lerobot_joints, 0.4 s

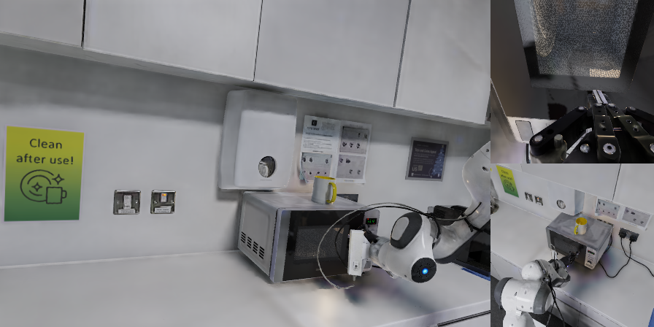R joints -1 3 13 -140 -142 126 -113, 640 39 159, 95 -30 -9, 10 0 100, 0. Camera -123 937 480, 87 -49 -9, -48 -87 11
{"j1.pos": -0.9, "j2.pos": 3.0, "j3.pos": 13.3, "j4.pos": -140.2, "j5.pos": -142.1, "j6.pos": 126.0, "j7.pos": -113.4, "grip.pos": 0}

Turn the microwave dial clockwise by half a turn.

{"j1.pos": -1.5, "j2.pos": -0.4, "j3.pos": 12.1, "j4.pos": -147.1, "j5.pos": -145.1, "j6.pos": 125.8, "j7.pos": -107.9, "grip.pos": 46}
